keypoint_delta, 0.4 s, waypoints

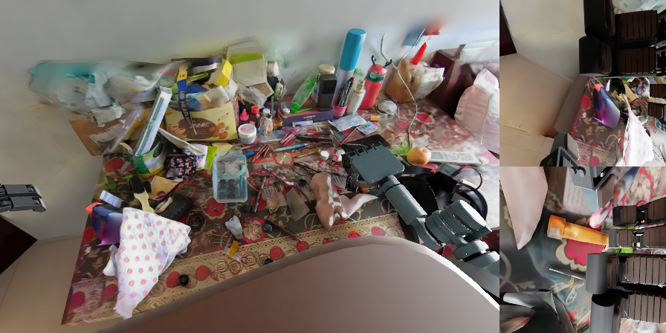R 327 604 482, 12 98 14, -15 15 -98, 14, tips -71 -80 101, -72 -106 108, -47 -111 103, -14 -81 61, 5 -92 53. L -483 414 198, -17 96 20, 48 -10 87, 113, tips -78 57 117, -103 183 107, -79 197 103, -12 82 61, 8 92 53. Base. Head -22 49. Camera 627, 0 76 65, 100 0 0

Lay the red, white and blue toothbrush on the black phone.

R501463499499502494501500503t500500500i500500500m500500500r500500501 L500500500502499504498500496t500501500i500500500m500500500r500500500l500500500 B500500500 E501500
